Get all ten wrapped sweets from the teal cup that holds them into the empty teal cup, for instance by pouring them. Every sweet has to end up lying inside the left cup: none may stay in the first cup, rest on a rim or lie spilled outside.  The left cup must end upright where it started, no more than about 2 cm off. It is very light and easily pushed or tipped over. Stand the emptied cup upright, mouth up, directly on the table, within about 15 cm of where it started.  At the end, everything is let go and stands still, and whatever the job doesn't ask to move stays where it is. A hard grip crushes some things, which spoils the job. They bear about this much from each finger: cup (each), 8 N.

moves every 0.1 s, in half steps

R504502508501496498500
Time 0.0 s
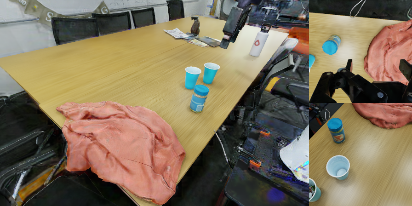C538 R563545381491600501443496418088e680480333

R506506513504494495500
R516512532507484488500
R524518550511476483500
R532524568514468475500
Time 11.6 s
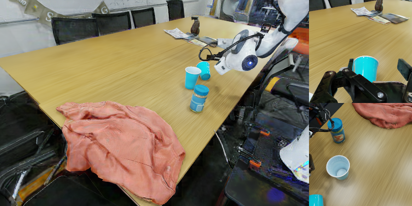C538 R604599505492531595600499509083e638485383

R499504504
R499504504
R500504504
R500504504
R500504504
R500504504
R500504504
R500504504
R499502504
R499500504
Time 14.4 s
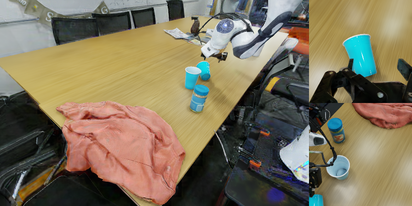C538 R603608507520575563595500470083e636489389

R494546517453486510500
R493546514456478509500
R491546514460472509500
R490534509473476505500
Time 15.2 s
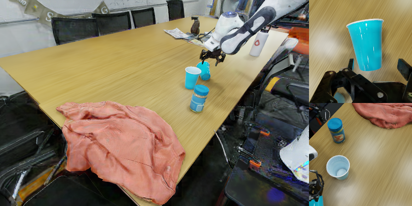C538 R601618510504593537599501486083e643495400

R496524500482480497500
R496524500482480497500
R496526499480480497500
R496522499482484496500
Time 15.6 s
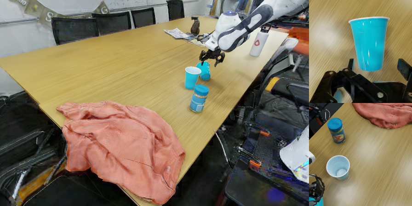C538 R601620511501595530600501493083e645497403

R497516497489488496500
R498512495493492497500
R496510492493492495500
R499508491495494496500
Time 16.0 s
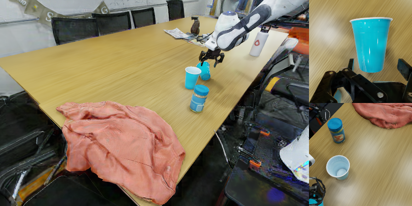C538 R601621511500596528600501495083e646498404

R499506491495494496500
R499504491497496497500
R500504494
hold
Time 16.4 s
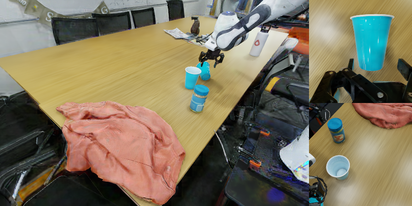C538 R601622510501597526600500497083e645498405

hold
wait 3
R499510502
R499520504
R499544508
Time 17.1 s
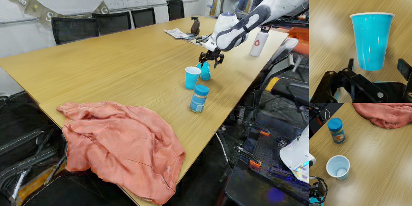C538 R601623510501597525600500498083e645499405

R499564515
R498580523
R499586532
R498574544
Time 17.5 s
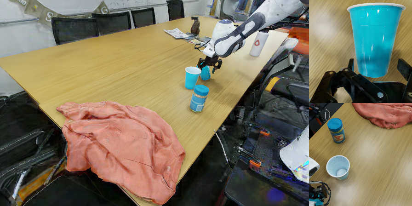C538 R601632510501597523600499499083e645504410

R497558554506502500500
R497530565506502500500
R497510570506502500500
R500500564507502498500
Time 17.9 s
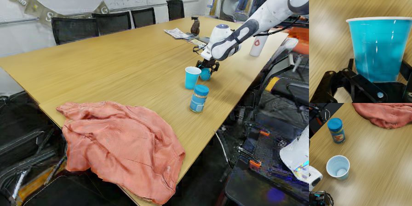C538 R600639517500597524600501497083e644511415

R503498555
R504498546
R505500544
R507496543505504498500
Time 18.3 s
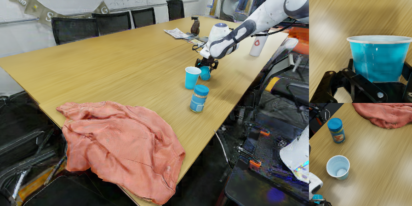C538 R601639523501597525600500497083e644515417

R509492544507508498500
R519488541511520498500
R526486540514530497500
R530484535519538494500
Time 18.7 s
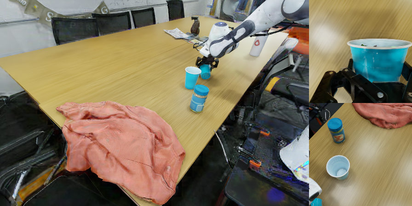C538 R603638528502596527600500490083e643516418

R527482529522542493500e454494485
R525480524524542494500
R524476522526542493500
R525470518526544493500
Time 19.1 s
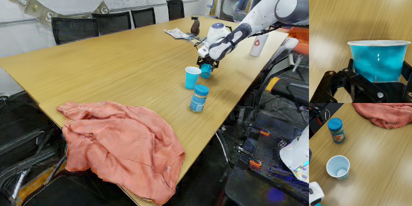C538 R607637531514593534595498468083e636516417

R529468515527544491500
R529466513527542491500
R531468509525540490500
R526474505520530493500
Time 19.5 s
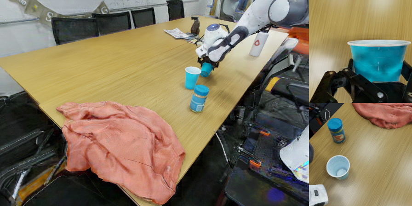C538 R610634533525588540586498450083e629516414

R528476504521530489500
R532476506522534487500
R532478506523532483500
R527480508523528483500
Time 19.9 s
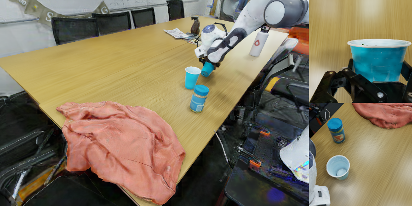C538 R614632532536583542578498438083e624516412

R517484511519520488500
R512486513515512493500
R511488515510508495500
R514488514510506497500
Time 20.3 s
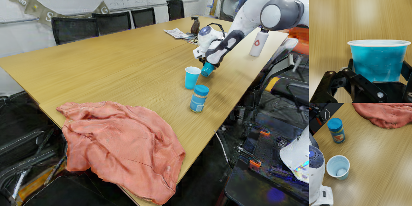C538 R614631532541580543575498433083e621517410

R514490514508504496500
R510490512507504498500
R507492509507502498500
R502496505
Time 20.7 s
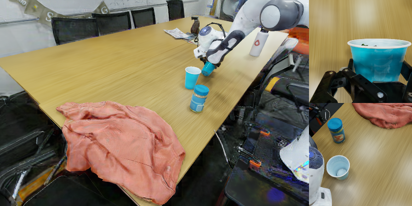C538 R616630534543579545573499432083e621517411

hold
hold
hold
hold
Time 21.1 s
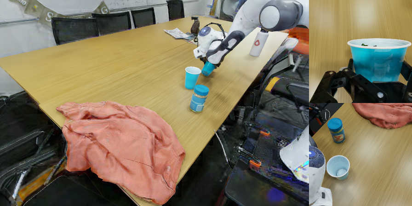C538 R616630534543578546573499432083e621518410

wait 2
R501500503503500499500
R503496503506502496500
R508492507513504488500
R511488511520508480500
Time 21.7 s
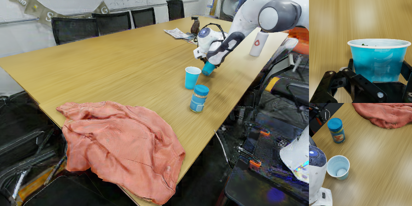C538 R617629535546574548573500431083e619518410

R514488514524510475500
R516486515526510471500
R519484518526510469500
R524480522529510468500
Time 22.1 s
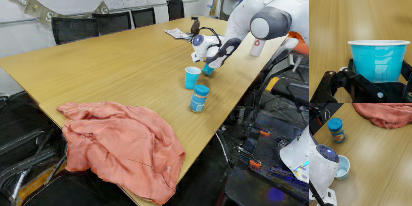C538 R618628536555563555570500429083e613522407

R527474525529508468500
R528468528529508468500
R529452526526506469500
R527438525526504471500
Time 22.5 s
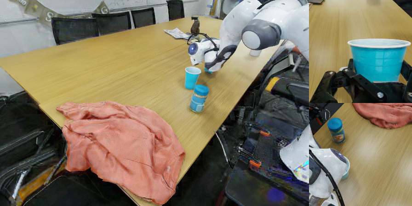C538 R621624539565546561569499427083e606528405

R523430519522504476500
R518426513518504481500
R515446506511504487500
R513466500505504491500
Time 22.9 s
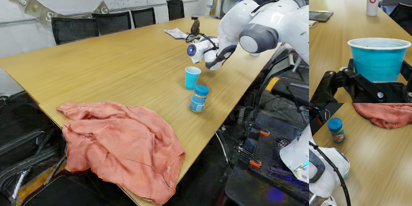C538 R622615542568533565569500428083e603529403

R514484497502506494500
R515492495501506496500
R515494495501506498500
R512494496
